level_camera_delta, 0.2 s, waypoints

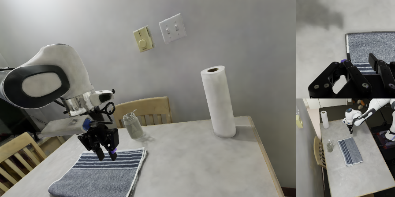R -240 270 371, -6 100 -5, -95 -4 31, 45. Camera 439, -12 33 94, 94 35 0

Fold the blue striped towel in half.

R511527534505496495499
